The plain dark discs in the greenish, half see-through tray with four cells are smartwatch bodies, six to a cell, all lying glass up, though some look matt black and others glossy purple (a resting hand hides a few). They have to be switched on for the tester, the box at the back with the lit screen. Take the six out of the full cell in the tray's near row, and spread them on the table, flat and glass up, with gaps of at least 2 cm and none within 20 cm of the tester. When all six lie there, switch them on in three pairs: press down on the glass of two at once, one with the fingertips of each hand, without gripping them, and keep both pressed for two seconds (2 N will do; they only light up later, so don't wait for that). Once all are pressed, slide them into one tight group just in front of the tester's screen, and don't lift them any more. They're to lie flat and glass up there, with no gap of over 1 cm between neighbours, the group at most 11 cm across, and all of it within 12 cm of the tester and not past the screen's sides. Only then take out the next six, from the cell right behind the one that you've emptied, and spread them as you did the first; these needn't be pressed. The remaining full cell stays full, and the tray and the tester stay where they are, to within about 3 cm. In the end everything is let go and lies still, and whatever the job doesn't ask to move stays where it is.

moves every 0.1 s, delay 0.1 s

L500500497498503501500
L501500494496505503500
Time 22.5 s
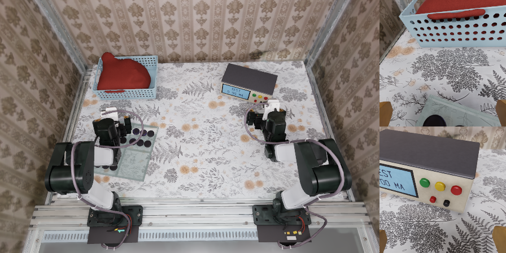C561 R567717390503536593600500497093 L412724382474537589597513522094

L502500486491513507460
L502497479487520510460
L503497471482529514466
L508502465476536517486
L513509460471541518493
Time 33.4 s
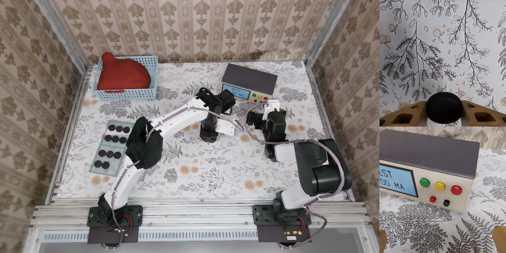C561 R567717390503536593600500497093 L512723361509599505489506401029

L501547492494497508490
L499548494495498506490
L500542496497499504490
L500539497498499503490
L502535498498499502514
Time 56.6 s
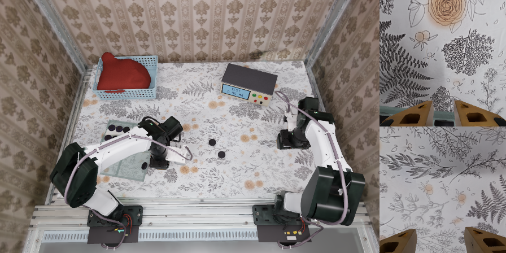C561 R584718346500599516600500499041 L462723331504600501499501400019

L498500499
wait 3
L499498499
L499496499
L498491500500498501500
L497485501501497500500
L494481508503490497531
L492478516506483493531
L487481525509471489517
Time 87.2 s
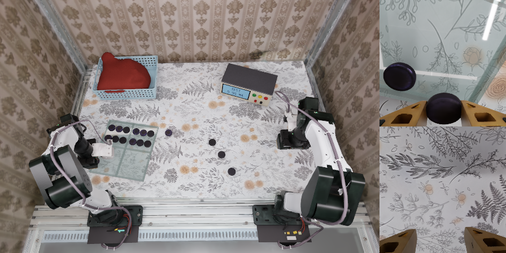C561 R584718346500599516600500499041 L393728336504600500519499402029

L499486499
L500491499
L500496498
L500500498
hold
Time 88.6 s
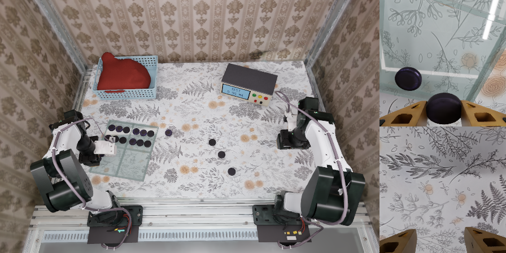C561 R584718346500599516600500499041 L401724339502600501514500401029

L577502515499494499490
L580503516499491499490
L580503518499489499490
L580506520498488500490
L580507520498488500490
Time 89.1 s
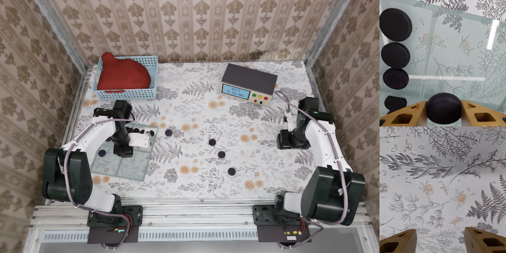C561 R584718346500599516600500499041 L434723346503600502509501400029

L581507520498488500490
L580507519498489500490
L573509517498490501490
L564513513497491501490
L544523507497492502490
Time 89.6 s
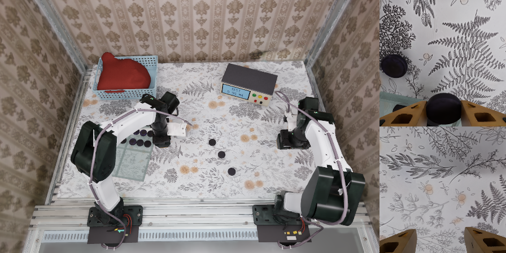C561 R584718346500599516600500499041 L465723355504600503512503401029

L529531503496493502490
L513539499497494502490
L509542501498495501490
L508536503501497499490
L506533501
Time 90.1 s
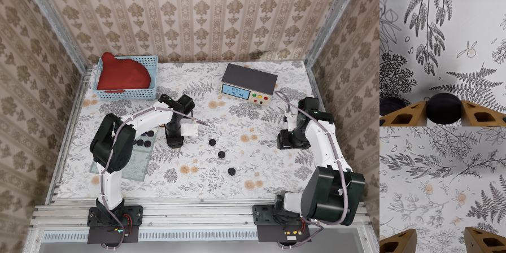C561 R584718346500599516600500499041 L474731356501600500518500402029

L505527500500499499514
L506522501500499499512
L505510500500499500508
L504499499
L502480498
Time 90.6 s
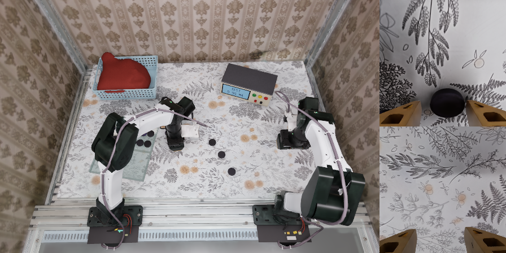C561 R584718346500599516600500499041 L474734357502600501518500402040

L500462498
L484465495
L467473491499500500500
L442486486498502500500
L421499485497503501500
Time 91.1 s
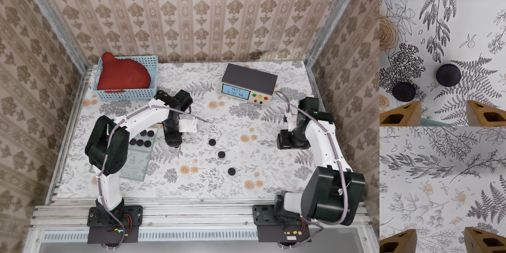C561 R584718346500599516600500499041 L471723357503600503519502402040

L411505484497505502500
L413504487499508500500
L417503489501510499500
L417503491502512499500
L418504492502513499500
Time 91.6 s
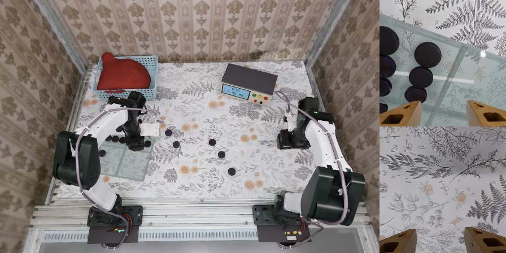C561 R584718346500599516600500499041 L433722351502600498522498402040

L418505493502514499500
L426506493502514499500
L433506493502514500500
L455509496502514500500
L470511499502513500500
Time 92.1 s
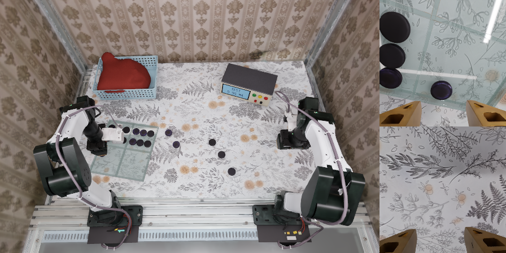C561 R584718346500599516600500499041 L400721347503600498518498402040

L486518503502510500500
L493526504501507500500
L497528503500504499500
L498528502499503499500
L498521502
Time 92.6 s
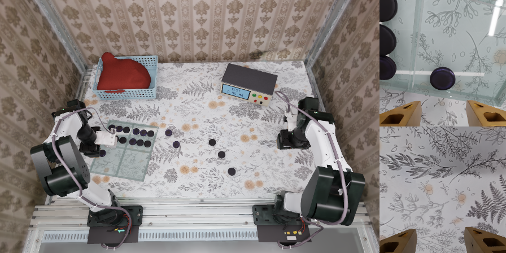C561 R584718346500599516600500499041 L395725347503600500509499400040

L498517502
L499515500
L499514499
L499514499
L499514498
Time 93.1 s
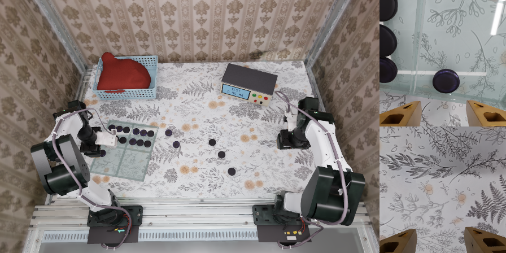C561 R584718346500599516600500499041 L395726348502600501508500400040

L500512499
L500507500
L500502502
hold
hold
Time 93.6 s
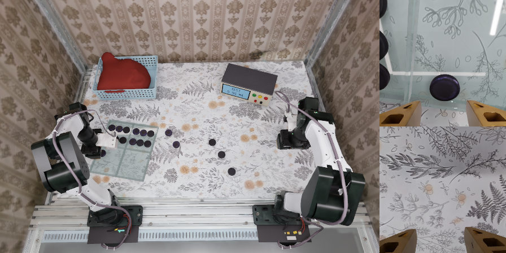C561 R584718346500599516600500499041 L394729348503600500508500400040

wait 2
L501506499
L501511499
L501515499
L501516500
L500513502
L500510503
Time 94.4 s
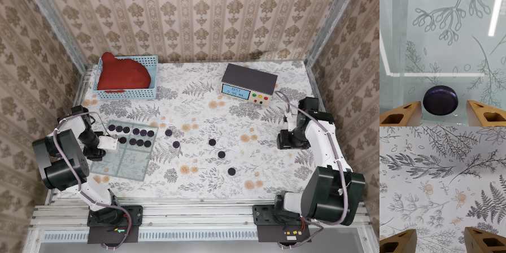C561 R584718346500599516600500499041 L395734347503600498508498400040

L500506503502500500478
L500503503502500500478
L501502500500500500489
L501502500500500500490
L501502499500500500490
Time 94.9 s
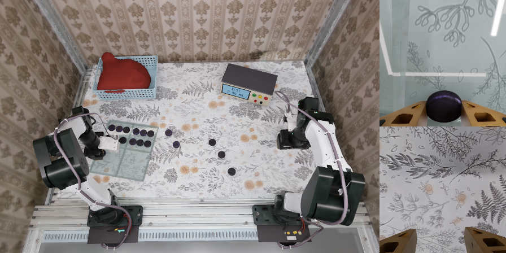C561 R584718346500599516600500499041 L395735348503600500508499400028

L501502499500500500490
L501497500
L501492500
L501481499
L501471499
L501465500
L501460501
L501467499
L502475496
L503481495
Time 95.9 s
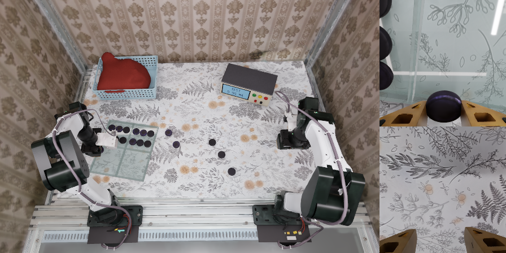C561 R584718346500599516600500499041 L394729349503600500508500400028

L502482497
L501482498
L501484499
L501490499
L502497498
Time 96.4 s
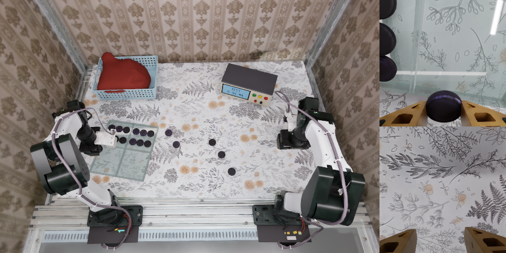C561 R584718346500599516600500499041 L394725348503600500508500400028

L501500498
hold
hold
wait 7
L507501501501497500490
L515501500500494500490
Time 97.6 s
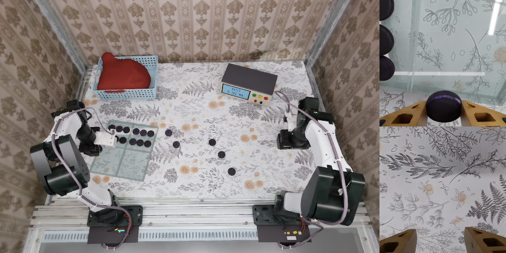C561 R584718346500599516600500499041 L395725347503600499508499400028

L535501498500487500490
L554501495500480500490
L572503490500472499490
L580504487499464499490
L584505486499458499490
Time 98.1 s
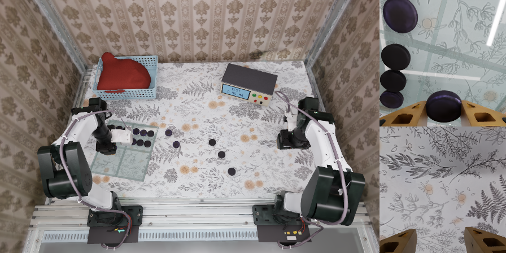C561 R584718346500599516600500499041 L414724347502600502520501402028

L584505487498455499490
L582505486498452500490
L581505489498451500490
L583506493498451500490
L583506495498451500490
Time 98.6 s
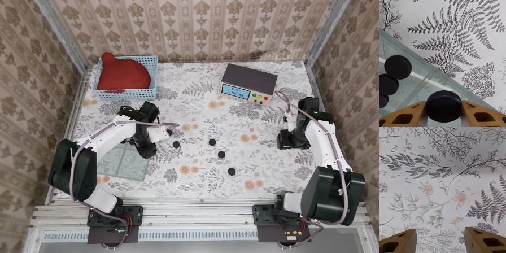C561 R584718346500599516600500499041 L452723342502600503557501418028

L576508494498454501490
L569510494498457501490
L548520495498465501490
L532529496497472502490
L515538498498481502490
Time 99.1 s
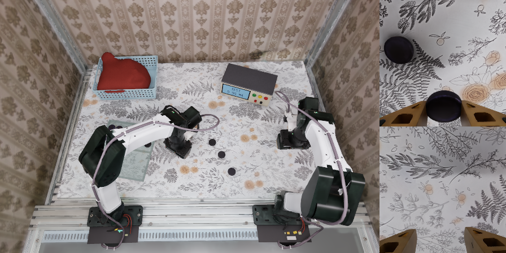C561 R584718346500599516600500499041 L483726339500600502587501451028

L511541503500488500490
R493502498500500500460 L510535505502493498490
R487503496499501500460 L507532502501496499490
R468506488497502500483 L506525501501498499514
R452509482496503501500 L505521501501498499512
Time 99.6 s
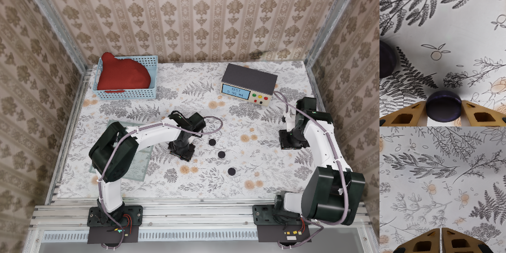C561 R581718346499599515600501501000 L485734340499600502592502460030

R437511475494506500500 L503510499500499500509
R431513471493510499500 L502501499
R428515467492513498500 L502483499
R430516465490515498500 L502466499
R441517469490517497500 L504465500500499500460
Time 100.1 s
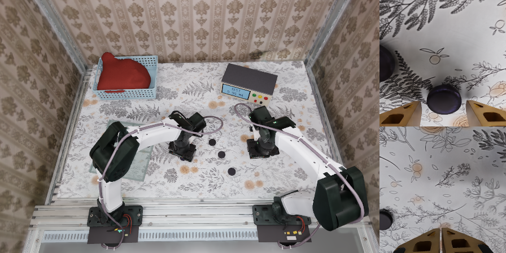C561 R551722337496600509600503508000 L486733340500600503592501460040

R449515475492517496500 L502472498500499500460
R464509488496516498500 L499488495499499501484
R473506497500513500500 L498500495
R485509503501511501500 L499508496
R491513504501508501500 L501513497
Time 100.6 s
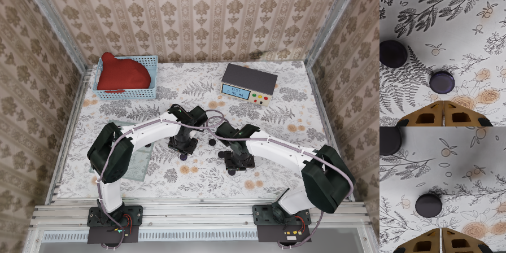C561 R534729328501600499600499496000 L487725341500600503592501461000

R494513503501505501500 L501515497
R496512500500503500500 L501517497
R499510498 L502516498
R500508497 L503514500
R501506496 L504513500
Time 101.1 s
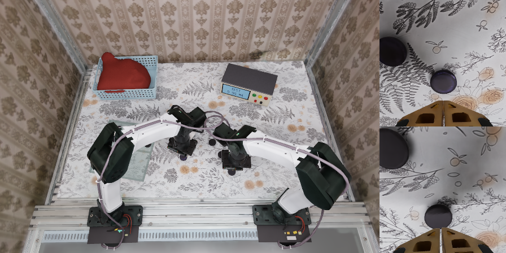C561 R532731330499600501600501493000 L486726340499600502592502461000

R501506495 L504512500
R502506495 L503512499
R502506495 L503512499
R502505496 L503511499
R501503498 L502508500
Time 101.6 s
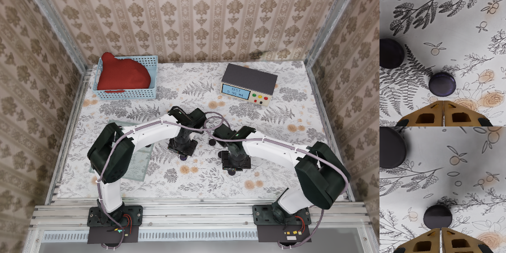C561 R532732329500600500600500493000 L486728340500600503592501461000

L501506500
L500504500
L499502499
hold
hold
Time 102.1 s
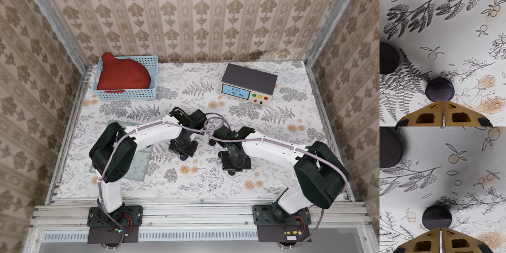C561 R532733329500600499600499492000 L487730340500600503592501461000

hold
R497502499 L499502500
R495505499 L498505501
R493508498 L497508502
R492509499 L497510503
R493509500 L497510503
R495508502 L499509503
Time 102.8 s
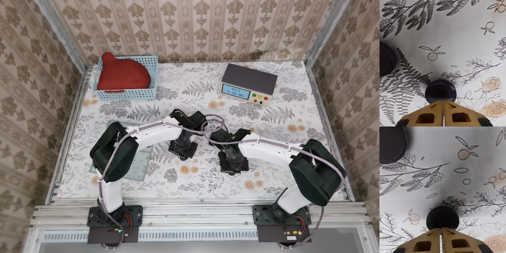C561 R530736327501600499600498493000 L486732340499600502592502461000

R500507501 L499509502
R503507500 L499509502
R505508499 L498509501
R508510497 L497511499
R509511496 L496513499
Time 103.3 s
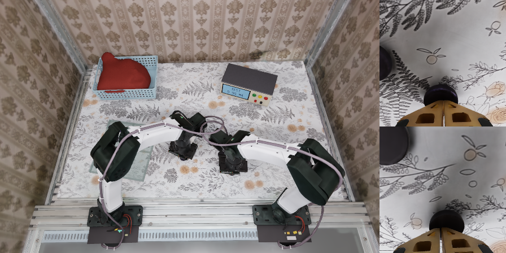C561 R530737327500600500600500493000 L486734340499600502592501461000

R509513495 L496514499
R508513495 L495514499
R508512495498501498500 L496514499
R509512495498501497500 L495514499
R508512495498501497500 L495514499
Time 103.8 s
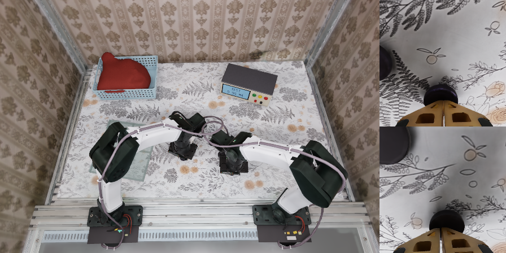C561 R530737327498600502600502493000 L486734340500600503592501461000

R509512495498501497500 L495514499
R509512495498501497500 L496514499
R509513496498501497500 L495514499
R509512495498501497500 L495514499
R509512495498501497500 L495514499
R509512495498501497500 L495514499
R509512496498501497500 L495514499
R509512496498501497500 L495514499
R509512496498501497500 L495514499
R509512495498501497500 L496514499
R509512495498501497500 L496514499
R509513495498501497500 L496514499
R509512496498501497500 L495514499
R509512496497501497500 L495514499
R509512495497501497500 L495514499
R509512495497501497500 L495514499
R508512495498501497500 L495514499
R509512495498501497500 L495514499
R509512495497501497500 L495514499
R509513495497501497500 L495514499
R509512495498501497500 L495514499
R509512495497501497500 L495514499
R509512495497501497500 L496514499
R509512495497501497500 L496514499
R509512495498501497500 L495514499
R509512495497501497500 L495514499
R504506498497501497500 L496507501
R498500500497501497500 L498500503
R498494501498501497500 L498494503
R499488502 L499489503
R498476503 L499477504
R498464505 L498466504
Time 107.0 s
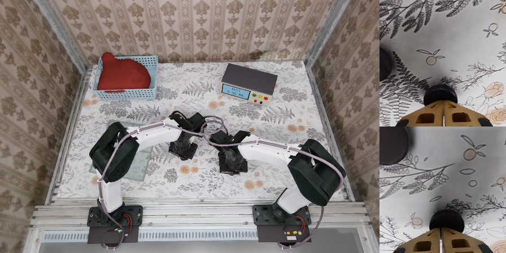C561 R530736328500600500600500492000 L487733340501600504592501461000

R493466517500503500500 L490467513
R492473526500505499500 L483472520
R489483538499507499500 L473480530
R488492545498508498500 L469486537498502502500
R491496537498506498500 L475493529498504502500
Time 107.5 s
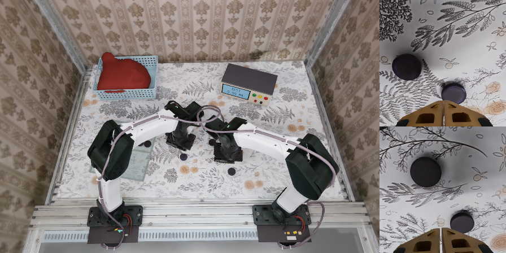C561 R524729339500600500599500486000 L483725350501600504593500464000

R494498526499504499500 L482500518498505502500
R500502511 L489506506498505502500
R502507506 L494508502498505502500
R501507505 L495509501499504501500
R501507505 L495509502499503501500
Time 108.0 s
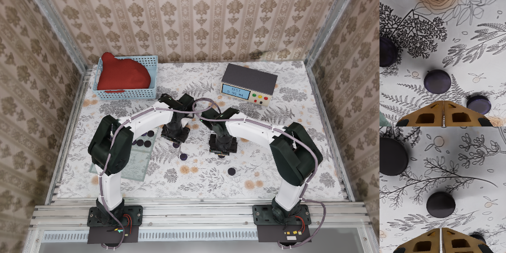C561 R522731345501600499599499483000 L479728353500600502593501462000

R502505504 L496506503
R502503503 L498502505
R502502503 L497501504
R503501503 L497500504
R503501503 L497500504
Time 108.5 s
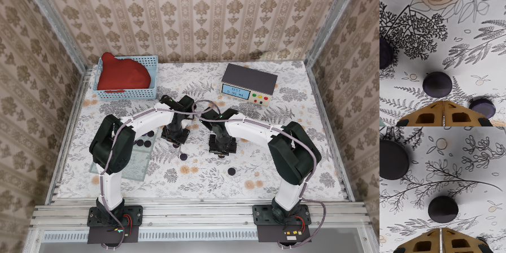C561 R521732345500600500599500483000 L479729353499600502593501462000

R503501503 L497500503
R502501502 L497500503
R501500502 L497500503
L498500502
hold
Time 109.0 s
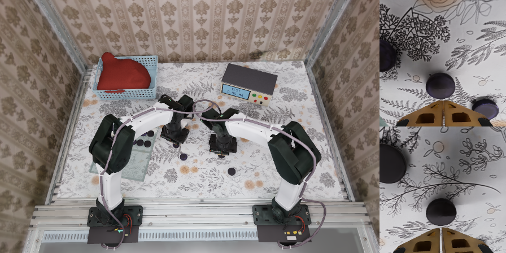C561 R522732346501600499598499482000 L478729354500600502592501460000

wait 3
R500502501 L500503501
R501505502 L499505502
R501508503 L498509502
R501510503 L497511503
R501511502 L497511502
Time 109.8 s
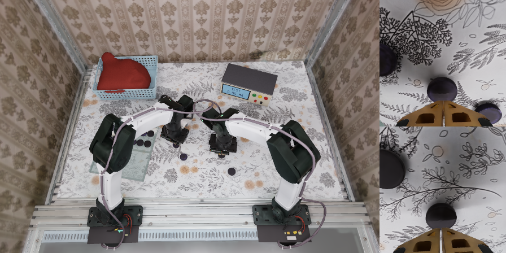C561 R522734347501600499598499481000 L478731355500600502592501460000

R501511501 L499510502
R501510499 L499509500
R502510497 L499509498
R502510496 L499509497
R502511495 L497512494
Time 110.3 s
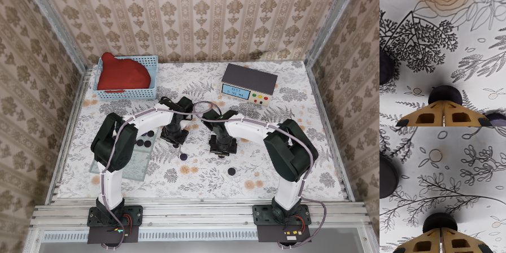C561 R523737347501600499598499481000 L478734355500600502592501460000

R504512493 L497513494
R504513493 L497514493
R504513493 L497514493
R504513493 L497514494
R504513493 L497514494
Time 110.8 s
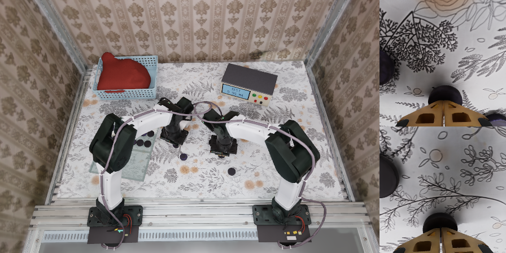C561 R523737347499600501598501481000 L478734355501600504592501460000

R504513493 L497514493
R504513493 L497514493
R504513493 L497514494
R504513493 L497514494
R504513493 L497514494
R504513493 L497514494
R504513493 L497514494
R504513493 L497514493
R504513493 L497514494
R504513493 L497514494
R504513493 L497514494
R504513493 L497514494
R504513493 L497514493
R504513493 L497514493
R504513493 L497514494
R504513493 L497514493
R504513493 L497514494
R504513493 L497514494
R504513493 L497514493
R504513493 L497514493
R504513493 L497514493
R504513493 L497514494
R504513493 L497514493
R504513493 L497514493
R504513493 L497514493
R504513493 L497514494
R504513493 L497514494
R502506496 L498507496
R500500499 L499500499
R500494500 L499494499
R500488500 L500489500
R499476501 L499477501
R499466501 L498466501
R493467510 L491467509
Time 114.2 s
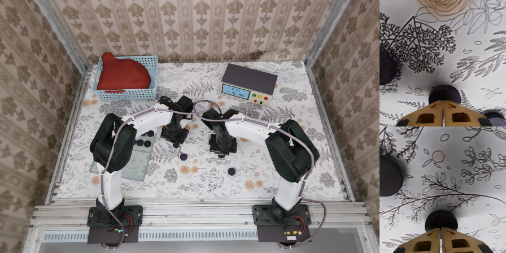C561 R522733348500600500598500481000 L478731356501600504592501460000

R489473517 L483473516
R484484526 L475482525498500502500
R482494530497499497500 L472490530497500502500
R487501522497499497500 L478498522496502503500
R493502513498499498500 L485502512496503502500
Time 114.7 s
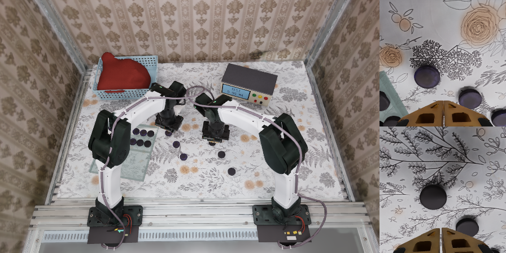C561 R514728359499600502598502481000 L472725367502600505593500463000

R500505502498499498500 L493505500497503502500
R502508499 L498507496498503501500
R501508499 L499507496
R501507500 L499509496
R501506500 L500506498
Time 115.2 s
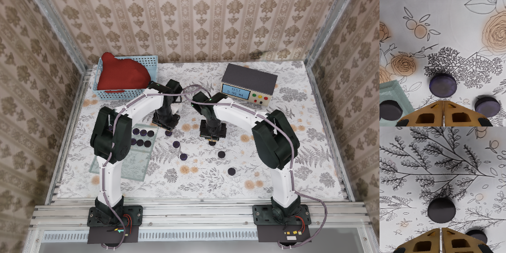C561 R513731361500600500598500481000 L469728369500600503592501461000

R501505499 L501504499
R502504499 L501502500
R502504499
R501503499
R501503499 L500501499
R501503499 L500501499
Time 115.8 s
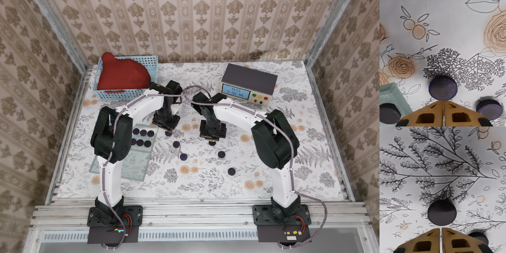C561 R513732361500600500598500481000 L469729369500600503592501460000

R501502499
hold
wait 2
R500503501 L500503499
R500506501 L499506499
R501509501 L499509499
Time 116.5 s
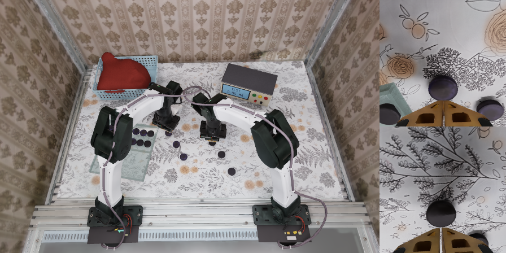C561 R513733361500600500598500482000 L469730369500600502592501460000

R501510501 L499510500
R501509501 L500509501
R500509502 L500508502
R500508501 L500508502
R501509500 L500508502
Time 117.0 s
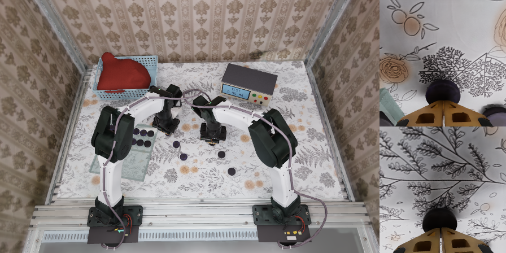C561 R514737360501600499598499482000 L469734368500600501592501460000

R502509499 L499510500
R503512498 L499512499
R503513497 L499513498
R503514497 L498515498
R504514497 L498515498
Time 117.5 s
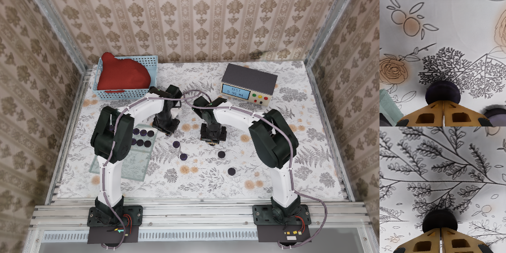C561 R514737360500600500598500482000 L469734368500600502592501460000

R504514497 L498514498
R504514497 L498514498
R504514497 L498514498
R503514497 L498514498
R504514497 L498514498
R504514497 L498514498
R504514497 L498514498
R504514497 L498514498
R504514497 L498514498
R504514497 L498514498
R504514497 L498514498
R504514497 L498514498
R504514497 L498514498
R504514497 L498515498
R503514497 L498514498
R504514497 L498514498
R504514497 L498515498
R504514497 L498514498
R504514497 L498514498
R504514497 L498514498
R503514497 L498514498
R504514497 L498514498
R504514497 L498514498
R504514497 L498514498
R503514497 L498514498
R504514497 L498514498
R504514497 L498514498
R504514497 L498514498
R503514497 L498514498
R502507499 L499507500
R500500501 L500500502
R500493501 L500494502
R500486502 L500488503
R499474501503501498500 L500476503501501499500
